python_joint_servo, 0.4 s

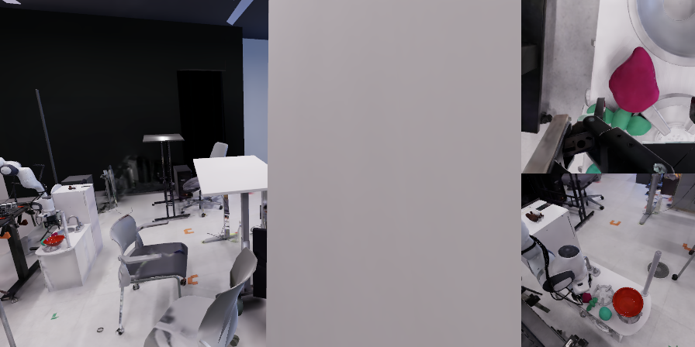R joints 13 73 -3 -98 25 171 65, 537 80 74, -2 4 -100, 98 22 -1, 80. Camera 1980 -2633 1281, 22 94 -26, 97 -23 0
arm.servo_j([0.235, 1.282, -0.045, -1.713, 0.442, 2.979, 1.134])
arm.gripper.move(0.080)

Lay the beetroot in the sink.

arm.servo_j([0.178, 1.394, -0.004, -1.616, 0.451, 2.998, 1.124])
